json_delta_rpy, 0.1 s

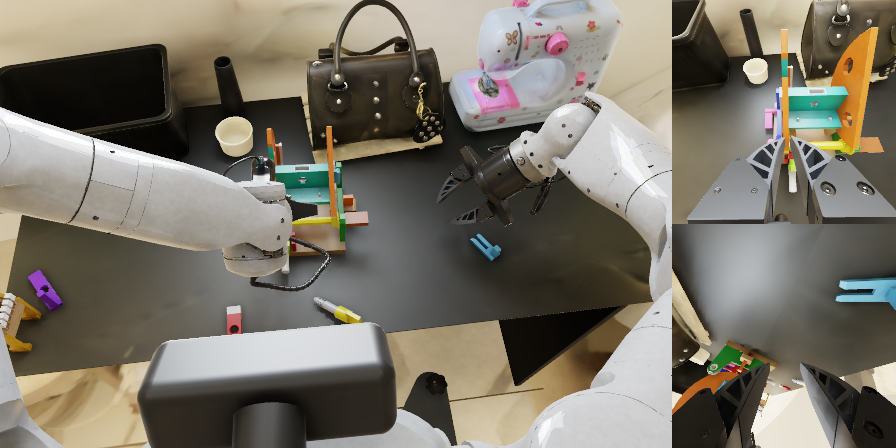R 469 -259 93, -2 63 -78, -88 -38 -29, 38. L 464 43 146, 62 -1 -79, -2 -100 0, 16. Camera 0 -27 856, 51 -4 -86, -7 -100 0

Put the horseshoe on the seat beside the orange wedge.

{"right": {"position": {"x": -9.2, "y": -21.1, "z": -7.1}, "rotation": {"roll": -5.6, "pitch": 0.8, "yaw": 1.1}, "grip": 0.36}}
